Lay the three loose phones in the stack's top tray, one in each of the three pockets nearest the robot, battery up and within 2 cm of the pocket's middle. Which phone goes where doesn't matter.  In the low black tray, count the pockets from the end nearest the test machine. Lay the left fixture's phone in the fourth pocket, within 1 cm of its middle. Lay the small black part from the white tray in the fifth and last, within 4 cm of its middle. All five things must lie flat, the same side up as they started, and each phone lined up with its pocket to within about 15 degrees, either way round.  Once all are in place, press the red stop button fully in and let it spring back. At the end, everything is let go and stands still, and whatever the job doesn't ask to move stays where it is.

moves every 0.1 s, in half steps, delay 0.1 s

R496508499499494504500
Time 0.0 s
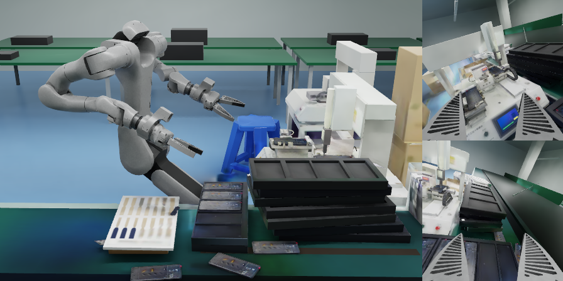C519 R490658649587539470481470406119e346618722 L536653765588534468457528414119e420593864

R492516501497486510500
R490524502497478514492
R488530502495474517492
R484540502496464523487
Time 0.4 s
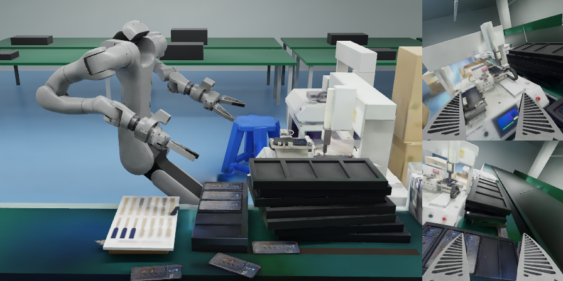C519 R487663648586547481497467406111e345623713 L536653765588534468457528414119e420593864

R477552502494456530491
R478554499492452531486
R479554501492450531491
R478554499493450532487
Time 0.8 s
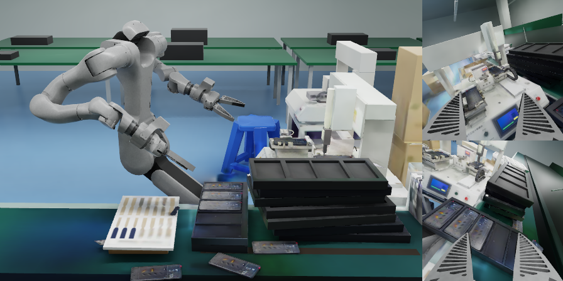C519 R481675648576565506535467412091e346631689 L536653765588534468457528414119e420593864

R478554497491450533491
R477554496490452531486
R477554496490450531491e534454343
R475554494490450531487e545438343
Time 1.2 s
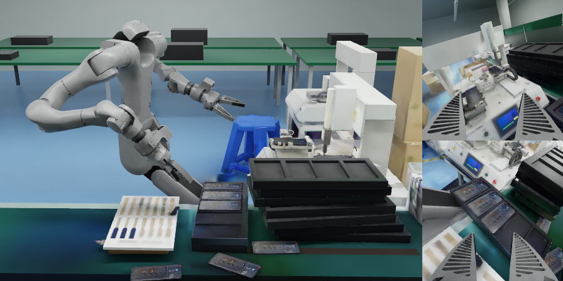C519 R474688648550582526572476435070e354628656 L536653765588534468457528414119e420593864

R470556494489448534491
R468558499491450533487
R476550494492452531492e584428386
R485536493493464522493e573426407
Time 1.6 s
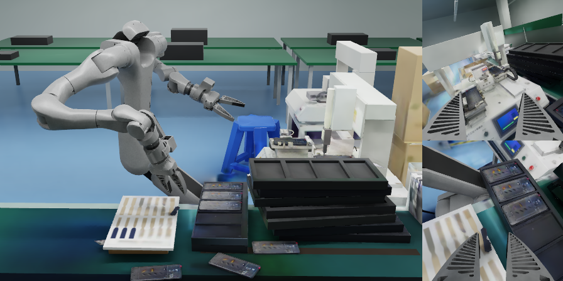C519 R468698648524591534591491460054e364619636 L536653765588534468457528414119e420593864

R490526489493472515500
R485524499497480514495
R492516496496482512500
R499506498498490505500
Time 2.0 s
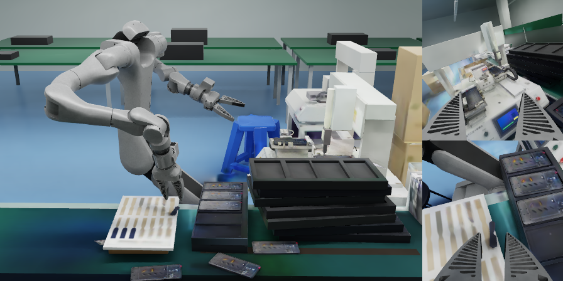C519 R465703647508594533597500475048e373610625 L536653765588534468457528414119e420593864

R505498496
R504498499
R504498499
R504498499
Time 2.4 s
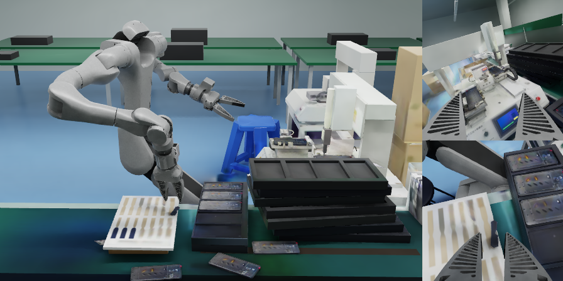C519 R466703647508594533597500476048e376608623 L536653765588534468457528414119e420593864

R504498499
R504498499
hold
R503526497
R503554497500498500500
R497556499
R504544494e515516499
R504526499e503534509
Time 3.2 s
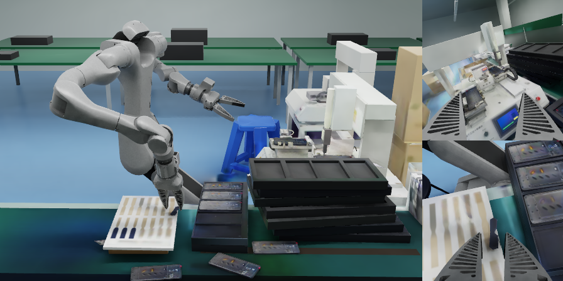C519 R464714647507594533597501477048e378608622 L536653765588534468457528414119e420593864

R514506497
R506502498
R496504499
R496504499
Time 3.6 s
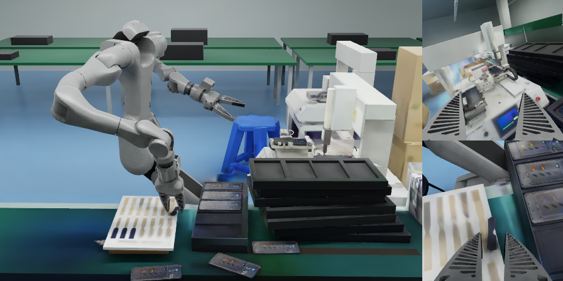C519 R467715646508594533597500477048e378611623 L536653765588534468457528414119e420593864

R496504501
R494504502
R494502500
R496502499
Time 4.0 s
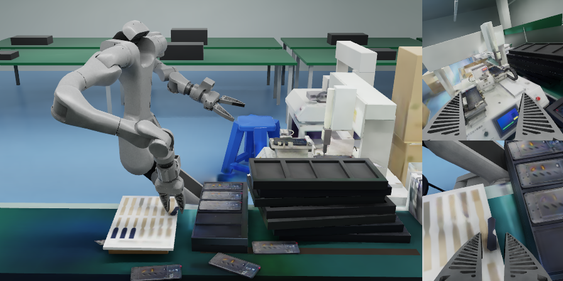C519 R467715646508594533597500477048e378611623 L536653765588534468457528414119e420593864

hold
R498500501500498500460
R498502501500498500460
R498502501500500500472
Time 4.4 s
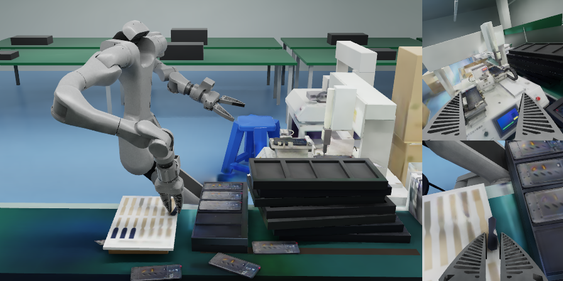C519 R466715646508594533597500477017e378611623 L536653765588534468457528414119e420593864

R499500498500500500484
R501500497500500500484
R502500499500500500484
hold
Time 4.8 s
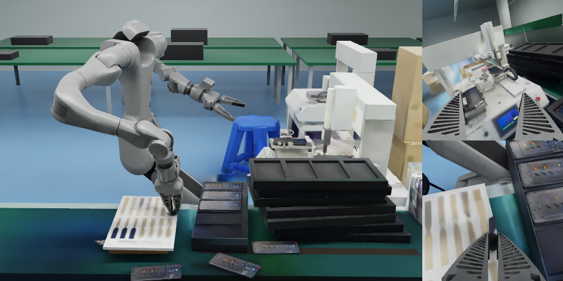C519 R466715646508594533597500477017e378611623 L536653765588534468457528414119e420593864

hold
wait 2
R500472500
R500442500
R514446486501522502490
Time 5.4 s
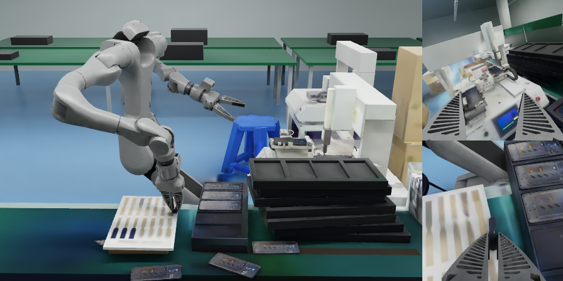C519 R468708645509594532598498478017e378611623 L536653765588534468457528414119e420593864

R529462468503542503490
R550478450502554499490
R563490441501558497490
R569496439501560497490
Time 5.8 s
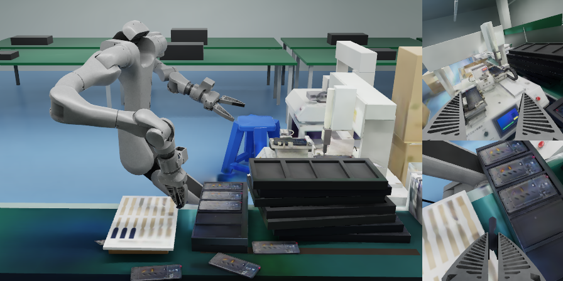C519 R476704637519594529584500447017e378613624 L536653765588534468457528414119e420593864

R570496434499562498490
R571492432499562498490e541548506
R573488433499560498490e552560513
R582486434501560496490
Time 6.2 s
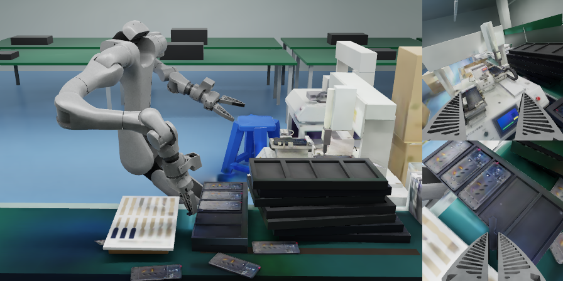C519 R488705625528594519555500416017e386620625 L536653765588534468457528414119e420593864

R582484432500562494490
R569486445501554496490
R560490459503546497490
R547490472503532497490
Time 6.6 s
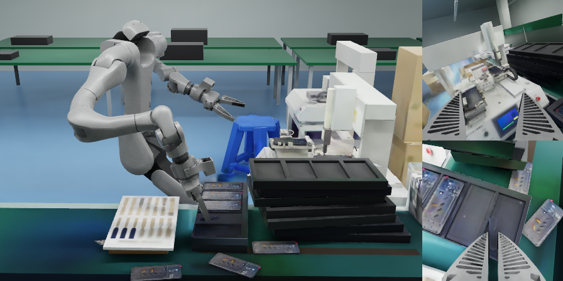C519 R501704613534594506519499402017e397629627 L536653765588534468457528414119e420593864

R533492479501522497490
R513492478497512499490
R503494486
hold
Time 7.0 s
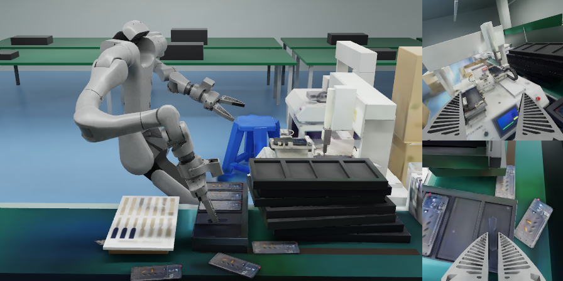C519 R505704610536593503510499401017e402629626 L536653765588534468457528414119e420593864

hold
R497524499
R497550497499500498490
R497556499
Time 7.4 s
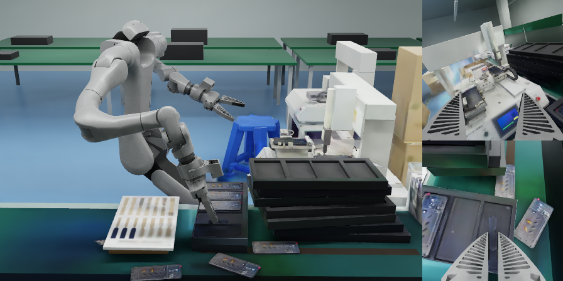C519 R505707610537593502510499400017e401629627 L536653765588534468457528414119e420593864

R494548502
R497526499500500500515e495496498
R497510499500502500515e495492493
R499502496498500501514
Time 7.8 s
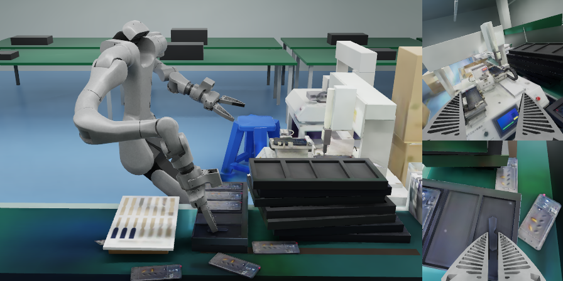C519 R504713610537593502509499400028e400631628 L536653765588534468457528414119e420593864

hold
hold
hold
hold
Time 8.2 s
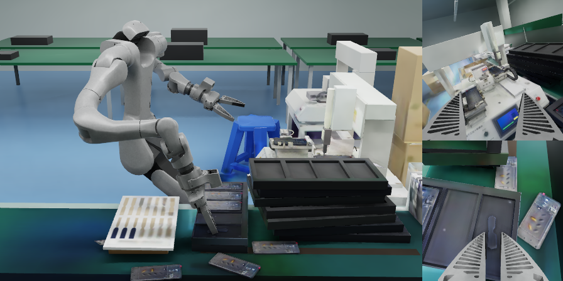C519 R504713610536593502510498401030e399629627 L536653765588534468457528414119e420593864

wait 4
R500482500
R500464500
R497442497500494500500
R490432495498486501500
R484454485494474500500e470418458
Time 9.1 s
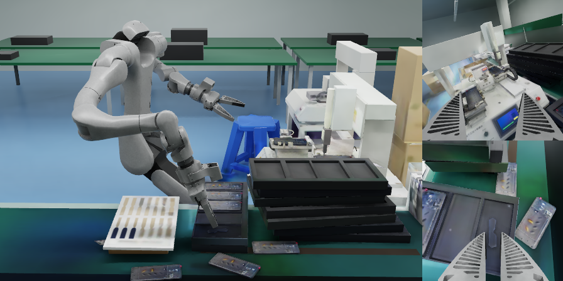C519 R504704609536593503514498401030e398624624 L536653765588534468457528414119e420593864

R478484480493464498500e462418465
R468506476492462501500
R467510474491462503500
R468512478491460503505
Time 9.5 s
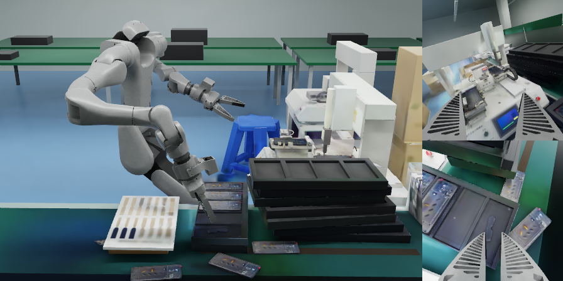C519 R500702606536593508540493408030e392612618 L536653765588534468457528414119e420593864

R472508476490460502505e482490502
R470510477492462501505e484508508
R470516488496464501500
R471514485494462500505
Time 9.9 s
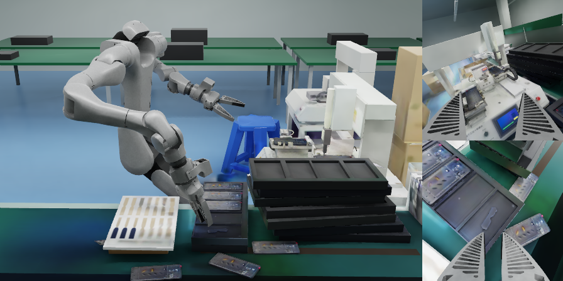C519 R496703601533593513563488423036e390609618 L536653765588534468457528414119e420593864

R473510480492460501500e496516506
R472512481492460501505e500532511
R484504485495462498500
R485502482493462498504
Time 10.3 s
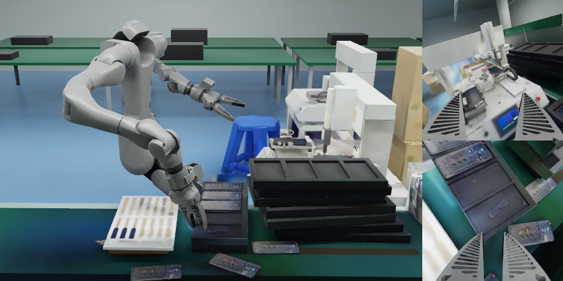C519 R490705597529594516582484445041e390611619 L536653765588534468457528414119e420593864

R482502479491462499500
R485498478493462498505e519526506
R484502478493462498500e525530506
R487504483495462498505
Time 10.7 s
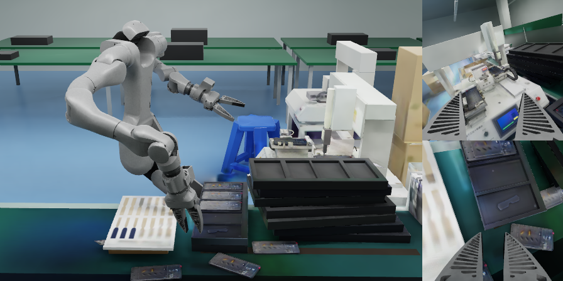C519 R485706593524595518594482471046e393614619 L536653765588534468457528414119e420593864

R485502482493462498500
R490498478492462496505
R488500479492462496500
R489498481493464498505
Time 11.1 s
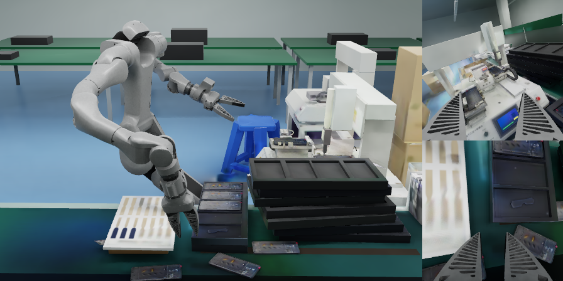C519 R481707589519596519598481498051e399617619 L536653765588534468457528414119e420593864

R492498484495470498500
R497498486495476498500e527490492
R499498492497486499500e512484491
R503490484497490497500
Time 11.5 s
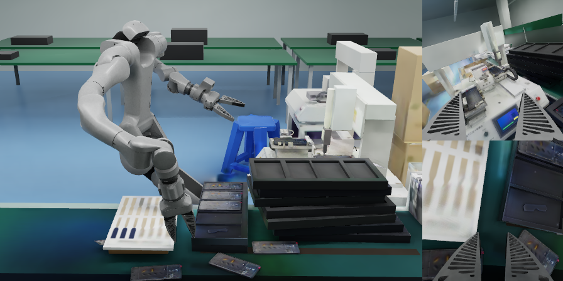C519 R478708587515597520597482516054e405618619 L536653765588534468457528414119e420593864

R502492487497488497500
R495500491496486499500
R495502493497486499500
R495502493497486499500
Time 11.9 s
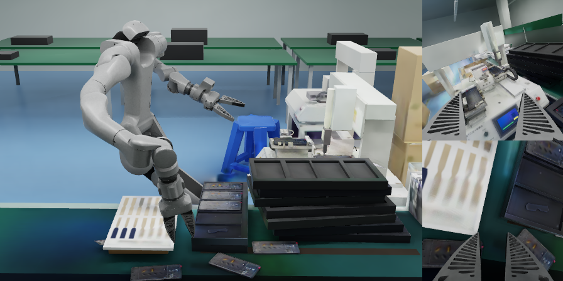C519 R477708585514597519595481525054e408616618 L536653765588534468457528414119e420593864

R501500496497490499500e511488494
Re504486492
R506492493
R504496499
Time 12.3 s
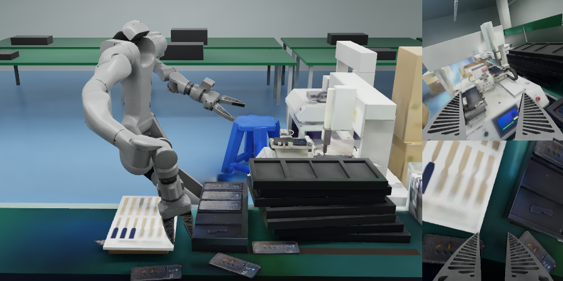C519 R477708584514597518594481529054e409616617 L536653765588534468457528414119e420593864

hold
hold
R491504493498484501506
R482506485496468499506
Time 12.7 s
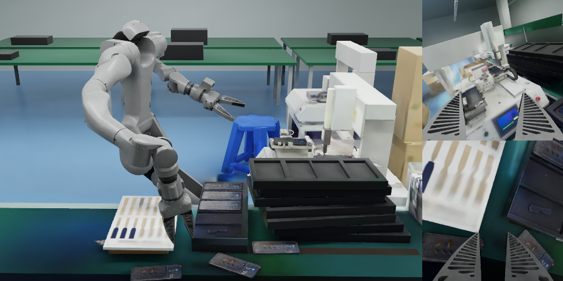C519 R475709583512598518593482533056e411615617 L536653765588534468457528414119e420593864

R490500484495460498506
R493498486495460498500
R496492482494460496505
R498480465491460493500
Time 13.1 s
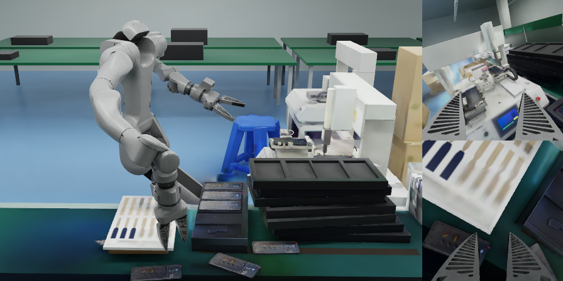C519 R470713582506598517581485556063e418612616 L536653765588534468457528414119e420593864

R497476463491456493500e499442481
R495480468492452495500e495458487
R494484472492452495505
R496490476492456495505
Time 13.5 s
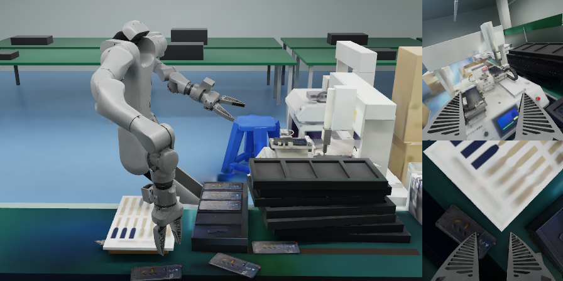C519 R467711576503599513561488579066e417604613 L536653765588534468457528414119e420593864

R489498481492460496506
R484500480493462498500
R485500478493462498505
R487500477490460497500
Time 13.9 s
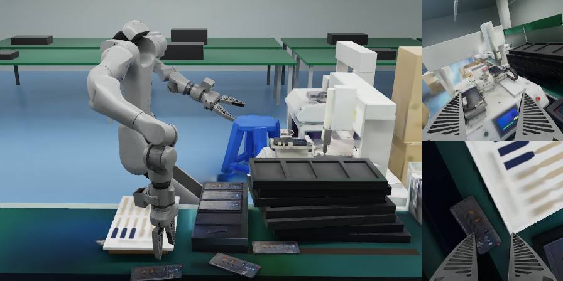C519 R463712572501600509536491593072e412601612 L536653765588534468457528414119e420593864

R486502480490460497505
R484502480493464498500
R491500486496478499500
R497498491497486499500
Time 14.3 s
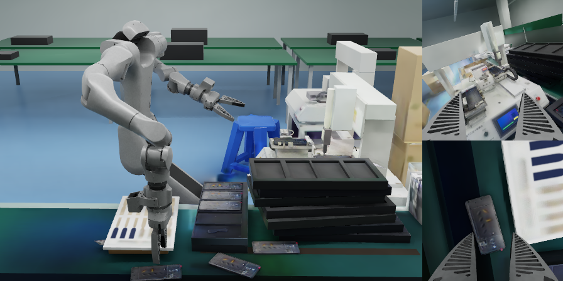C519 R460713568500600504514496599076e406599612 L536653765588534468457528414119e420593864

R495500491497486499500
R495500491497486499506
R495500491497488499506
R495500491497488499500
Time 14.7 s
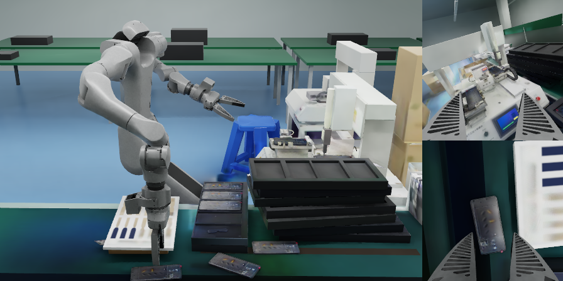C519 R459713567501600503505497600081e404598612 L536653765588534468457528414119e420593864

R493500492496488501500
R493502494496488501500
R493502494497488499500
R493502492497488499505
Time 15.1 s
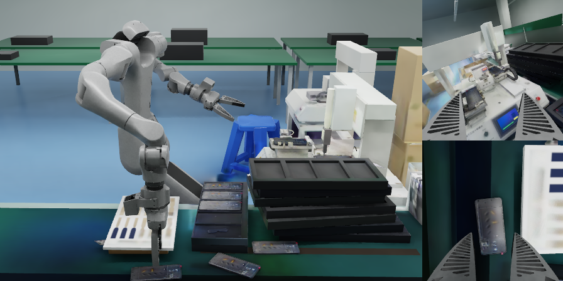C519 R459713566501600501497499600082e402598612 L536653765588534468457528414119e420593864

R489502493498488501505
R492502496498492501500
R495502498
hold
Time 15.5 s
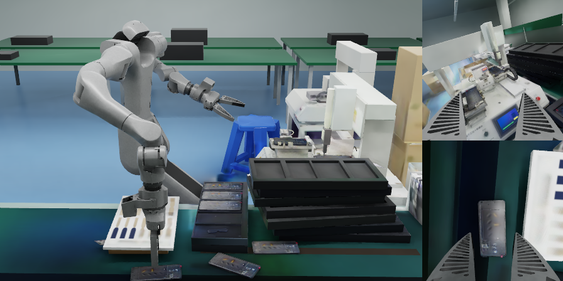C519 R457713565500600500492500600086e401597613 L536653765588534468457528414119e420593864

R505498496
R503498497
R503498497
hold
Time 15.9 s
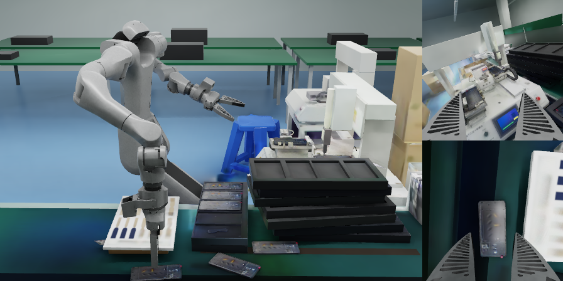C519 R457713565500600500492500600086e401597613 L536653765588534468457528414119e420593864

hold
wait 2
R498518501
R498538501500498500500
R495554504503496501500
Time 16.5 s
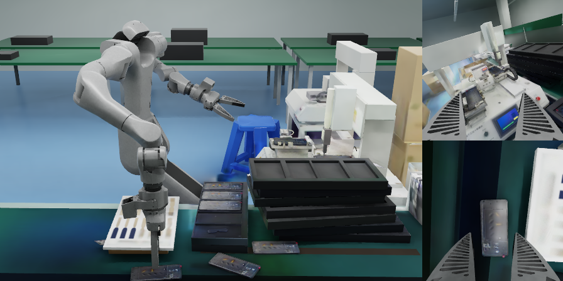C519 R458716564501600499491501600086e401598613 L536653765588534468457528414119e420593864

R496558506
R496548506
R496538506
R498526505
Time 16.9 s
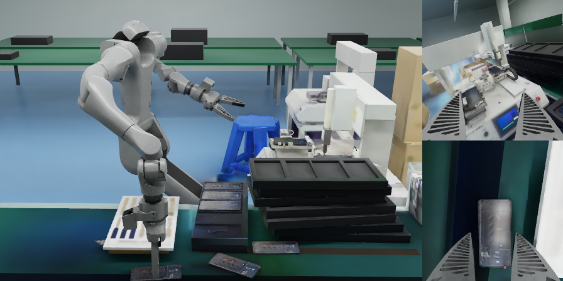C519 R457725564501600499490501599086e404601613 L536653765588534468457528414119e420593864

R498516507
R498508505
R496506506
R496504506
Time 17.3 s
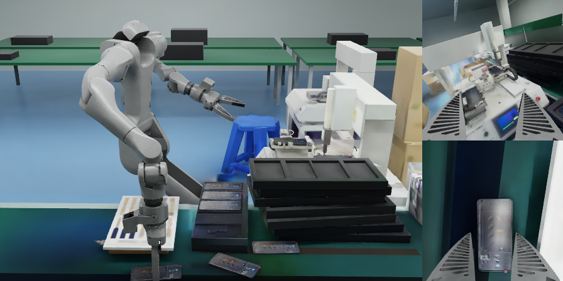C519 R457726564501600500490500599086e405602613 L536653765588534468457528414119e420593864

R496504506
R496504506
R497502503
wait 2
R501502502
R501504502
R500504500500498500474
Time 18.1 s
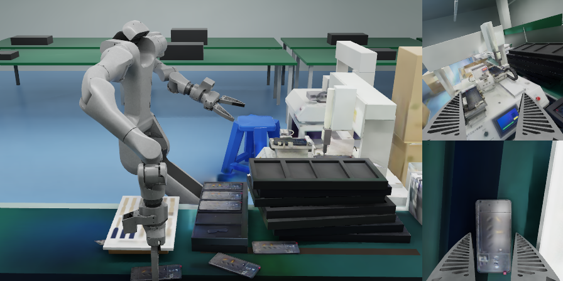C519 R457727565501600500490500599078e405603613 L536653765588534468457528414119e420593864

R500502500500498500474
R499500498500498500489
R499500498500500500490
R499500498498500501490
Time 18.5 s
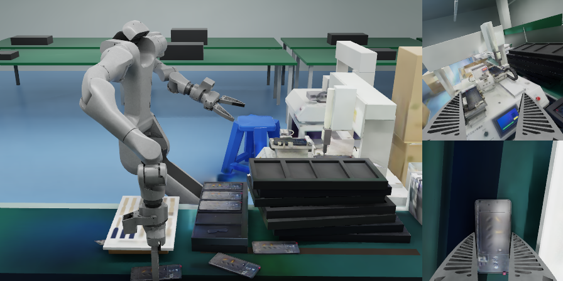C519 R457727565501600500489500599071e405603613 L536653765588534468457528414119e420593864

hold
hold
hold
hold
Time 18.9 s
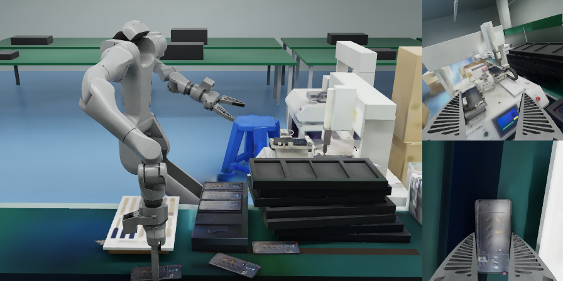C519 R457727565501600500489500599071e404602613 L536653765588534468457528414119e420593864

R499474498
R499450498
R504414494
R514392493
R540392505501508496490
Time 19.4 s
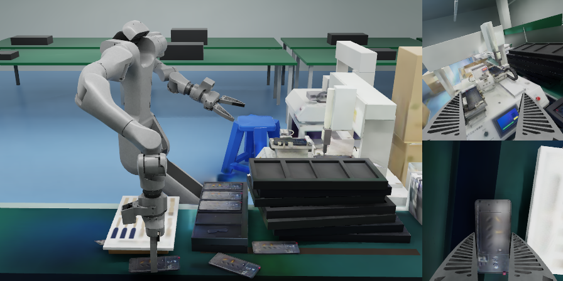C519 R456714566499600501489499599071e402598613 L536653765588534468457528414119e420593864

R564400519501514491490
R583410529501516491490
R590418537503516490490
R595422538503516490490
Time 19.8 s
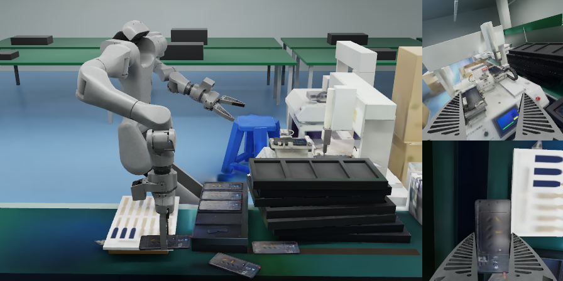C519 R469698572503600503499497600071e406593611 L536653765588534468457528414119e420593864

R593426538504518492490
R591426539504518494490
R591428539504518494490
R592428541504518494490
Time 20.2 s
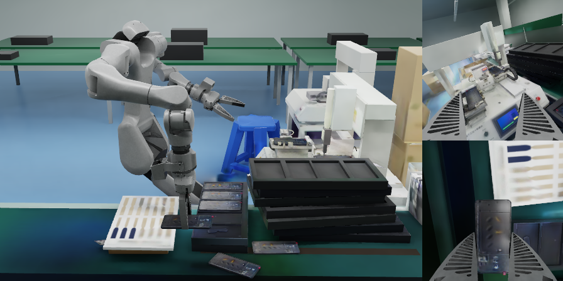C519 R484687582505600507512492599071e417588610 L536653765588534468457528414119e420593864

R610404526498518490490
R623392521497516486490
R610402526500516487490
R599414532501516491490
